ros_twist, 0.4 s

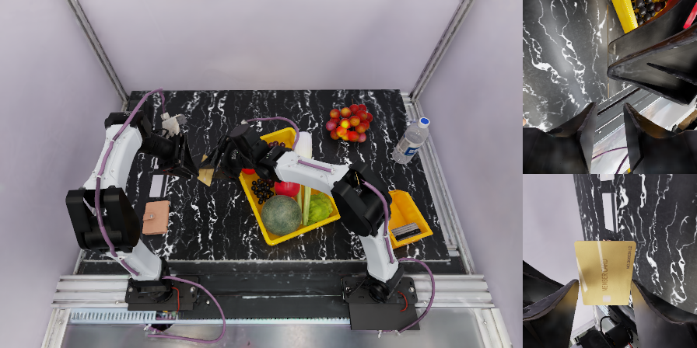R 321 177 148, 35 75 -55, -7 -57 -82, 53. L 290 224 183, 14 -59 -80, -10 -81 58, 27. Camera -172 14 963, 50 1 -86, 0 -100 -1

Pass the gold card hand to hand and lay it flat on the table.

right_twist: {linear: {x: 0.000, y: 0.000, z: 0.000}, angular: {x: 0.00, y: 0.00, z: 0.00}}
right_gripper: {position: 0.047}
left_twist: {linear: {x: 0.003, y: -0.019, z: -0.025}, angular: {x: 0.01, y: 0.00, z: -0.01}}
left_gripper: {position: 0.025}
